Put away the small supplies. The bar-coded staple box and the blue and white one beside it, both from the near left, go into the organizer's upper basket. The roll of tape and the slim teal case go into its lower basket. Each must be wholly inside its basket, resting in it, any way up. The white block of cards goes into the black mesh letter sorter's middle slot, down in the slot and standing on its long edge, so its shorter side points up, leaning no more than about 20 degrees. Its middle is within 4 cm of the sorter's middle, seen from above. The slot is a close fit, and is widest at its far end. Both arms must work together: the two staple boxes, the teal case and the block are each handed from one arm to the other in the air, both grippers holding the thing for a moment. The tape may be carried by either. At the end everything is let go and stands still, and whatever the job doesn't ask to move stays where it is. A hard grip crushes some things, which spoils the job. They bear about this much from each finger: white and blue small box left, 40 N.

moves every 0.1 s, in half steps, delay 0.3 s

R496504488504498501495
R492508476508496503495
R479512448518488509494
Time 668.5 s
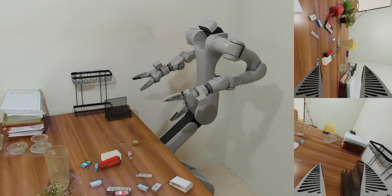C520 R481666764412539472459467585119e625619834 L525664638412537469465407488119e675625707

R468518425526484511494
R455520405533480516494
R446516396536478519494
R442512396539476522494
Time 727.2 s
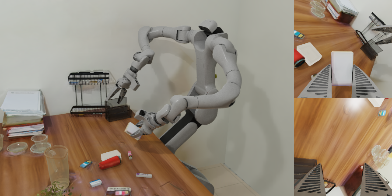C520 R446685723445582484448452430119e502600817 L477699653444552564534443575061e602627613

R542504402456488474500 L429486602533484514500
R533506420464488476500e527540520 L438486584528486512500
R519504447476492485500e519530511 L456490557518490509500
R519514471487494489500 L474494537513494505500
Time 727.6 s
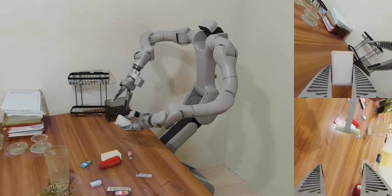C520 R456682699461579453441439446119e506608820 L461696675431530566531430564061e600642624

R511506487493498495500 L488496517506496502500
R502498494 L495500507
hold
hold
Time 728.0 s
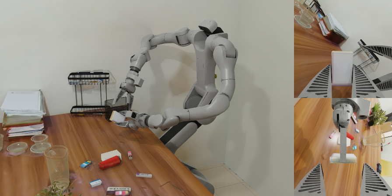C520 R459683691469576442439438452119e509613822 L455694683427521565530425559061e598648630

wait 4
R498506495
R495512490
R494524481498498499500
R492534474
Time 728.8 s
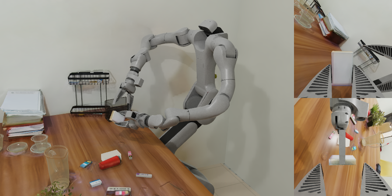C520 R458683691468575442438437452119e509614821 L455694683427521565530425559061e598649631

R491538473497500501500
R491534473
R495528479
R495520483
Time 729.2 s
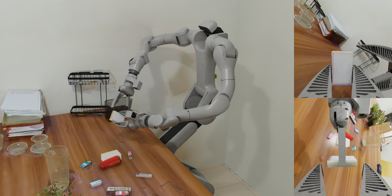C520 R456688687468574441438436454119e508616819 L455694683427521565530425559061e598649631

R498512489500498500495
R501508492500498500495
R501504496
R501502496
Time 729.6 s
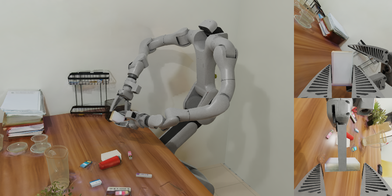C520 R455692684468574441438437454117e507618816 L455694683427521565530425559061e598649631

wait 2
R501502498502498501495
R500502500502498501495
R500498500500500500490
R500498500500500500490
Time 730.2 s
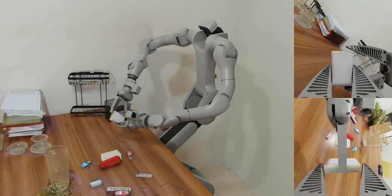C520 R455693684469574441438437453111e507618815 L455694683427521565530425559061e598649631

R500500500500500500490
R500500500500500500495
R500500500500500500495
R500500500500500500495
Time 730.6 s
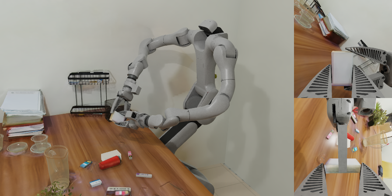C520 R455693684469574441439437453105e507618815 L455694683427521565530425559061e598649631

R500500500500500500505
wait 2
L500500500500500500518
L500500500500500500518
L500500500500500500512
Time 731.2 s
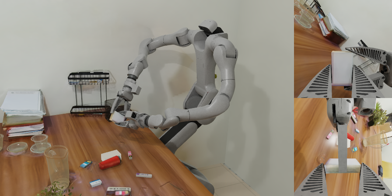C520 R455693684469574441439437453105e507618815 L455694683427521565530425559061e598649631

hold
hold
hold
hold
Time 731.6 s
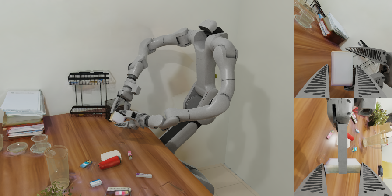C520 R455693684469574441439437453105e507618815 L455694683427521565530425559077e598649631

R497500503 L506498496
R494500504 L509498493
R487504512 L522498480
R481506519 L534496472
R469508538503502499500 L550494461
R461510554508504496500 L559494453
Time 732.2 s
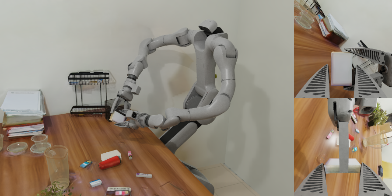C520 R454693685469574441439437453105e507618816 L457693680426520564531425559077e601648629

R452512585516510491500 L569498444
R449510607523514485500 L574500437
R443508624528516482500 L571504438
R441506630528516482500e495484502 L565506443
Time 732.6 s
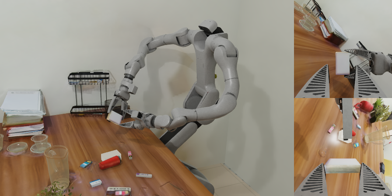C520 R448696695470579446435442451105e508616818 L466690672426520564531425559077e608645626

R442508630528516482500e493492495 L553506453
R446516633530516481500 L541506462
R446516632530516481500 L528504474
R440506625530516483500 L519504481
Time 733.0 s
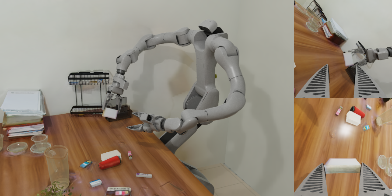C520 R438698721477591466423461449105e506611818 L478689660427521565531425559077e617641622

R442506626530516483500 L510504491
R443506622528514482500 L504502495
R451504601524512485500
R460504581519510488500
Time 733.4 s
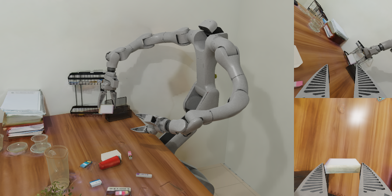C520 R428702748488599489413484452105e502609813 L481689657427521565531425559077e619639621

R474502548511506493500
R484500528508502496500e485480476
R494500511e491480488
R486486493
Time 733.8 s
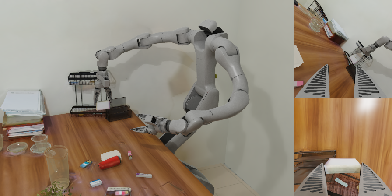C520 R420703766497600503409498458105e498608805 L481689657427521565531425559077e620638621

R493492489
R498498493
R498498493
R498498495
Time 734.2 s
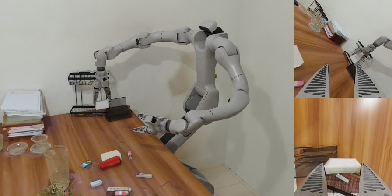C520 R420703768498600506409500458105e497606802 L482689657427521565531425559077e620638621

R499498497
hold
hold
hold
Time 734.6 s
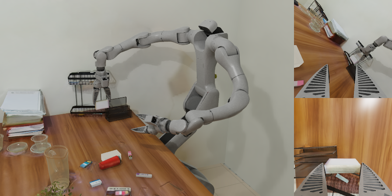C520 R420703768497600506409500458105e497606802 L482689656427521565531425559077e620638621

hold
R501498498 L497502503500500500505
R500498494 L493502508500500500505
R501492485 L483502517
R503488480e493476495 L473502527
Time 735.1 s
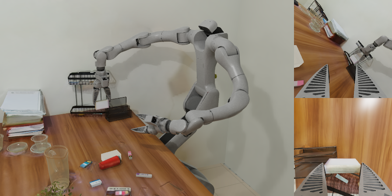C520 R420703767497600505410500457105e497605802 L482689656427521565530425559079e619639621

R510478459e489466494 L463502538
R503462444499500504500 L456502546
R519466411488494510500 L453500549
R537480397481490512500 L453500549
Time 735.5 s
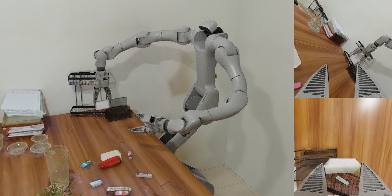C520 R421701764498600506409501458105e496603802 L477690661427521565530425559081e617641622

R553486387475488516500 L459500543
R559492383472486520500 L466500535
R565498383472486518500e524508547 L477500522
R567502384472486518500e521520535 L484502514
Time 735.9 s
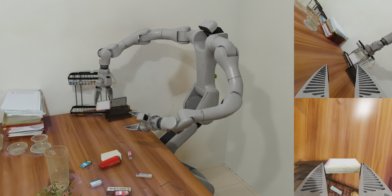C520 R426696742489599492413486453105e497600807 L469691670427521565530425558081e611644625

R568502382470484517500 L492504505
R569506385470484517500 L495504502
R569506385472484518500 L498504499
R570504383472484518500
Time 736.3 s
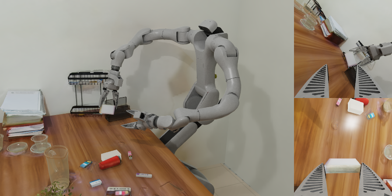C520 R438693716477592469422463449105e501603814 L466690673427520565531425558081e609646626

R558504398476486515500e515552495
R553506411480488514500e514554490
R543516445488492509500
R534514465492494504500
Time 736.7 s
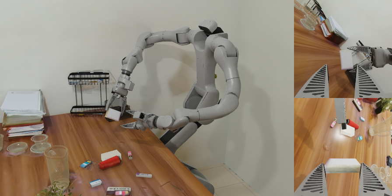C520 R449691692470580448434443451105e504609815 L466691673427521565531425559081e608646626

R510506484
R506504494
R503502497
R503500497
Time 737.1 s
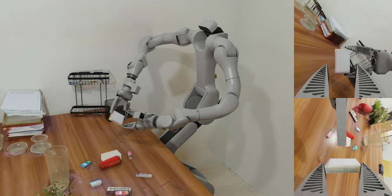C520 R454693684468575442438438453105e505615814 L466691673427521565531425559081e608646626

R503500497
R501502496
hold
hold
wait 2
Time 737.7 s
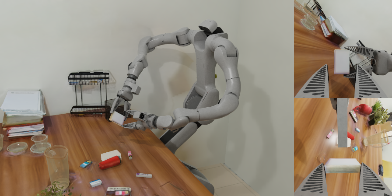C520 R455693684468575442438437452105e505615814 L466691673427521565531425559081e608646627

L492502505
L485504512
L471506521
L462506529
L457504531
L459502530
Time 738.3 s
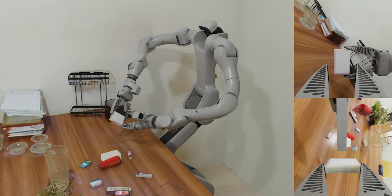C520 R455693684468575442438437452105e505615814 L464693676427522565530425559081e605647628

L469500521
L478498513
L485500507501500503495
L490498505502500501495
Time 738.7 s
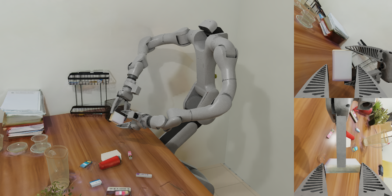C520 R455693684468575442438437452105e505615814 L457694682427521565530425559081e600648630

L496496501502500501492
hold
L500498500500500500490
L499496502502500501490
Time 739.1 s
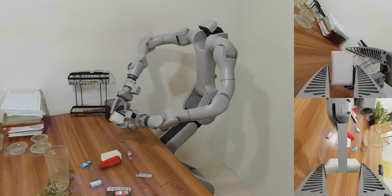C520 R455693684468575442438437452105e505615814 L455695683427521565531425559074e597649631

L499496502502500501490
L500498500500500500490
L500498500500500500495
L500498500500500500490
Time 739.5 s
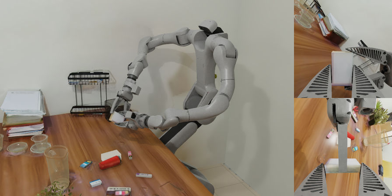C520 R455693684468575442438437452105e505615814 L455695683427521565531425558061e597649631

L500498500500500500495
L502498501500500500495
L502498501500500500495
L500498500500500500505
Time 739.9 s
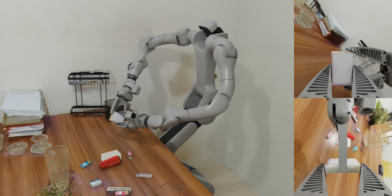C520 R455693684468575442438437452105e505615814 L455695683427521565531425558060e597649631

hold
hold
R502500501500500500515
R502500501500500500515
R499500502500500500511
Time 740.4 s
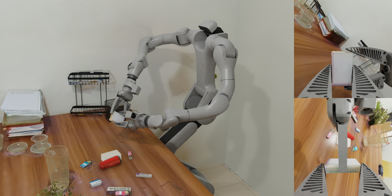C520 R455693684468575442438437453105e505615814 L455695683427521565530425559060e597649631

hold
hold
hold
hold
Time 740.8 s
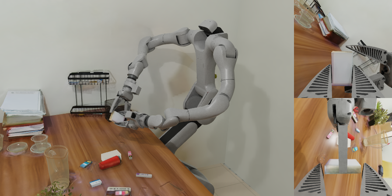C520 R455693684469575442439437452118e505615814 L455694683427521565530425559060e597649631

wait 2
R501498503
R503496503
R505488508
R506482513
R509466527
R512454538503504499500
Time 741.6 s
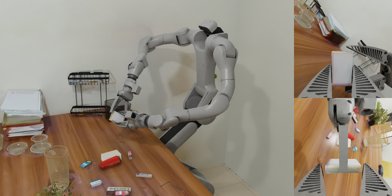C520 R456692684469575441439437452118e506614816 L455694683427521565530425559060e597649631

R498448570508518495500
R485448595514530490500
R466456613519540488495
R452462621524548485495
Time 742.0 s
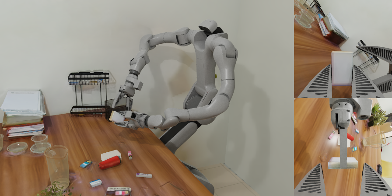C520 R458685692468577444436439453118e507610820 L455694683427521565530425559060e597649631

R450458622526544486490e477468481
R453448619527536489490e479458482
R455444618527530491490
R454434615526526492490
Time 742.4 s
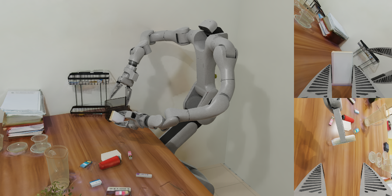C520 R451677716463587468418453466110e505603821 L455694683427521565530425559060e597649631

R453424613525522494490
R454420611525520494490
R454418611525520494490
R456420610526518492490e500400494
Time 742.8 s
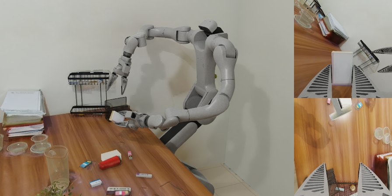C520 R444668741468594493409467474092e502591819 L455694683427521565530425559060e597649631

R462424612526518488490e504374484
R459414608524520487490
R455416607523520485490
R466432611520522480490
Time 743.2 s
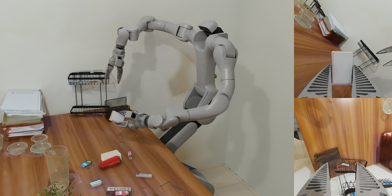C520 R439659767479596517403482482075e502574817 L455694683427521565530425559060e597649631

R465454592516514486490
R465476568511508493490e498460459
R482506544504504495490
R482512526502500501490
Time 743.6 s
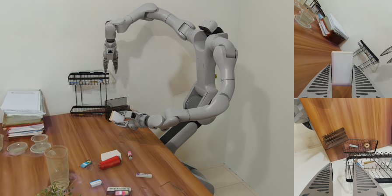C520 R433649790495594533400497494057e503556810 L455694683427521565530425559060e597649631

R493514512500500500490
R498512510501500498490e502486488
R501506504501500498494e502482488
R496492494
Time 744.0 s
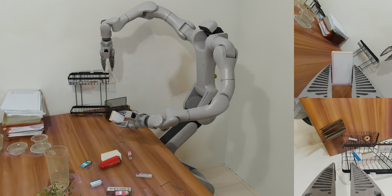C520 R430651797498594535400499496040e502553807 L455694683427521565530425559060e597649631

R498494495
R499498496
R501498496
R501498496
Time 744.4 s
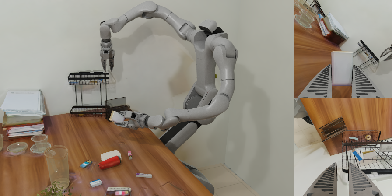C520 R430652798498593536400500496034e502552806 L455694683427521565530425559060e597649631

hold
hold
hold
hold
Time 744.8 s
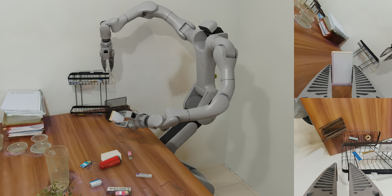C520 R430651798498594535400500496034e502552806 L455694683427521565530425559060e597649631

R500508500
R500514500
R500530500
R501542503
R504546508e496510501
R503544510e497508501
R500530511
R501524509
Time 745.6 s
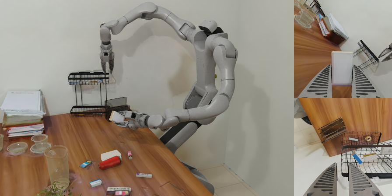C520 R429658797498594534400500496034e501554806 L455694683427521565530425559060e597649631

R502516507500500500492
R504512508500500500492
R502508507500500500484
R500504506500500500485
